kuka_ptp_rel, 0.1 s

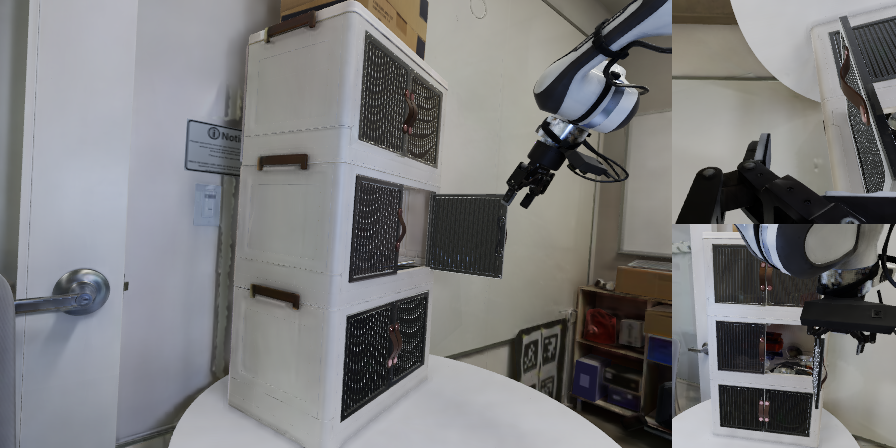R joints -43 13 15 -103 20 139 -43, 657 -307 490, 51 2 -86, -4 100 0, 88. Camera 154 571 440, 82 -57 -2, -57 -82 6

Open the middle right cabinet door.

PTP_REL {A1 -0.09, A2 0.99, A3 -0.17, A4 1.43, A5 -0.25, A6 -0.52, A7 -0.10}
GRIP(88.4)
